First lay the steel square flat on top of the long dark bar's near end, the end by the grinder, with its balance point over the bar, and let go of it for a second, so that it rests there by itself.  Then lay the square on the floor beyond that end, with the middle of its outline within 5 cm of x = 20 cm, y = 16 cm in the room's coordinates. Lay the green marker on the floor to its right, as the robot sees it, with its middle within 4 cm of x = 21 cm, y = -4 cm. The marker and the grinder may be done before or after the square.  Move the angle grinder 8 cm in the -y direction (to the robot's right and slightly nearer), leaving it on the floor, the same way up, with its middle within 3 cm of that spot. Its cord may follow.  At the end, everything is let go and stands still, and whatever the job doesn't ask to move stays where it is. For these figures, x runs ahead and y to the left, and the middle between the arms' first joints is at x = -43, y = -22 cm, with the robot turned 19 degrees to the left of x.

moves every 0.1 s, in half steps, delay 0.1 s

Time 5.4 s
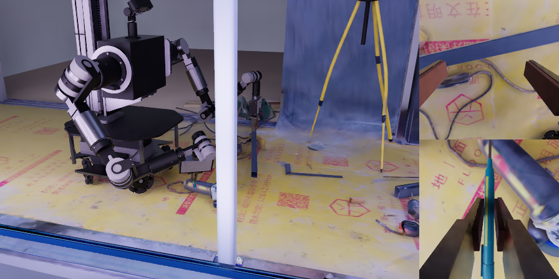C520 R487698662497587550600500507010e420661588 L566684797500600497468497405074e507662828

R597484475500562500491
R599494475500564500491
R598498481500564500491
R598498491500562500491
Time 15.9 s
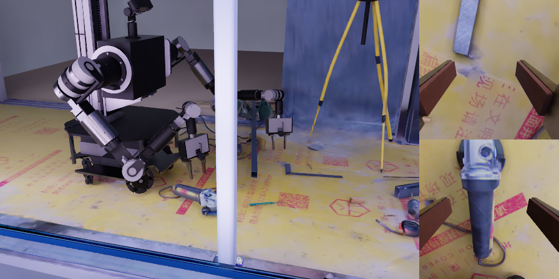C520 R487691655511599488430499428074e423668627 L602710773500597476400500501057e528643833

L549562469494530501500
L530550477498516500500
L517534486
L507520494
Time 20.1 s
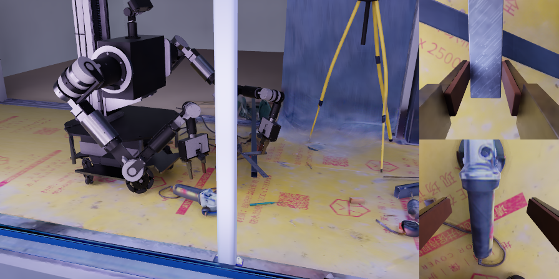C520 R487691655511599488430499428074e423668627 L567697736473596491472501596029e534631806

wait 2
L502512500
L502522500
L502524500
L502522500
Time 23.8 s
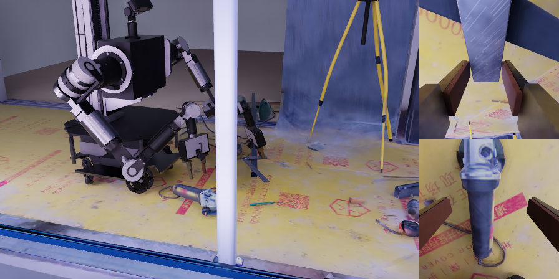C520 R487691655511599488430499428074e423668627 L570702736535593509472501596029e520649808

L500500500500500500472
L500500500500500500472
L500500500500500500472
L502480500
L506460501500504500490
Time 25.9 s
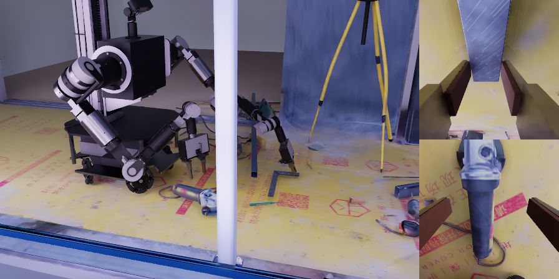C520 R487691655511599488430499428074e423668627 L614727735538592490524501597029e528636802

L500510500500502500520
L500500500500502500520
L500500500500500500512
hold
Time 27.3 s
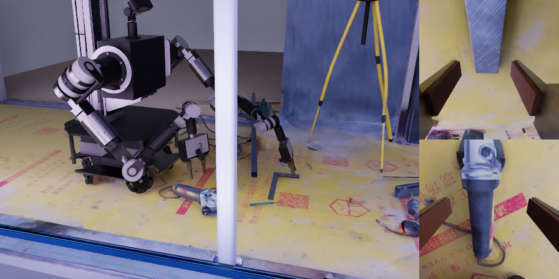C520 R487691655511599488430499428074e423668627 L612721736538592490525500597048e529637806

L483414508
L483406508
L483410508
L485418507
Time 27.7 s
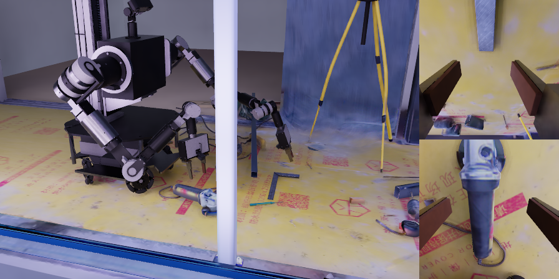C520 R487691655511599488430499428074e423668627 L608701737538592490525500597048e531637814

L491440506
L495460503
L496480501
L500494500
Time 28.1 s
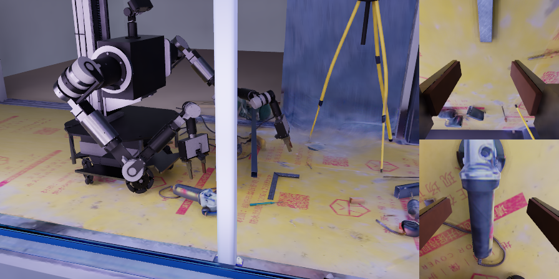C520 R487691655511599488430499428074e423668627 L606692738538592490525500597048e533636816

hold
hold
hold
hold
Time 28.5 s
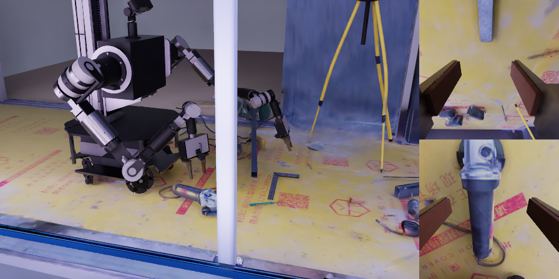C520 R487691655511599488430499428074e423668627 L606692738538592490525500597048e533636816

hold
hold
hold
hold
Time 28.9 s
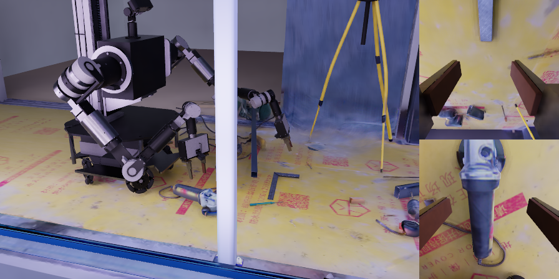C520 R487691655511599488430499428074e423668627 L606692738538592490525501597048e533636816

hold
hold
hold
hold
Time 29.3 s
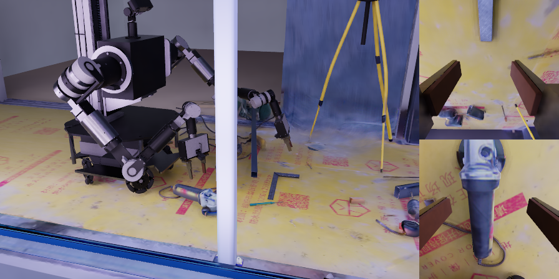C520 R487691655511599488430499428074e423668627 L606692738538592490525501597048e533636816

done
